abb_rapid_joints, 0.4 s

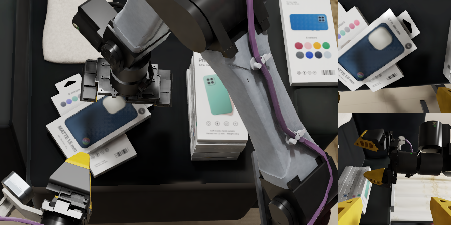R joints 131 181 117 63 63 -90, -277 334 222, 37 93 -1, -1 2 100, 67. L joints 127 138 60 -8 3 44, -198 484 139, 1 8 -100, 99 -12 0, 92. Camera -276 10 1229, 13 37 -92, 99 -9 10
T_ROB_R: MoveAbsJ [131.0,181.5,117.1,63.1,63.0,-89.8], vmax, fine, tool0;
T_ROB_R: g_MoveTo 66.7;
T_ROB_L: MoveAbsJ [127.1,138.1,59.7,-8.4,2.9,44.2], vmax, fine, tool0;
T_ROB_L: g_MoveTo 92.1;

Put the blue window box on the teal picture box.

T_ROB_R: g_MoveTo 67.0;
T_ROB_L: MoveAbsJ [128.6,143.7,61.6,-4.4,1.2,50.1], vmax, fine, tool0;
T_ROB_L: g_MoveTo 93.0;
